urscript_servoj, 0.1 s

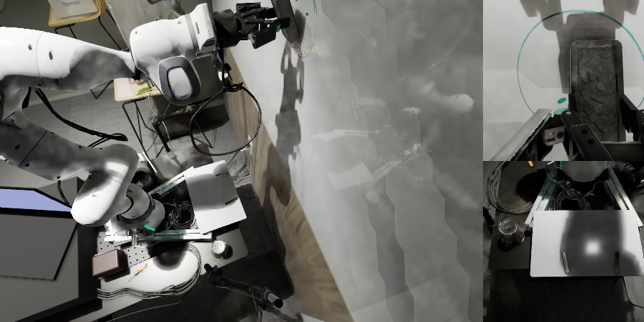R joints -32 -39 35 -144 -4 203 24, 553 96 713, 100 -4 4, 4 100 0, 45. Camera 277 -404 1019, 17 47 -87, 94 -33 0
servoj([-0.5644, -0.6876, 0.6037, -2.5183, -0.0634, 3.5439, 0.4162])
rq_move(125)

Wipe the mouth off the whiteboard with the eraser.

servoj([-0.5675, -0.6628, 0.5956, -2.4776, -0.0698, 3.5430, 0.4122])
rq_move(239)
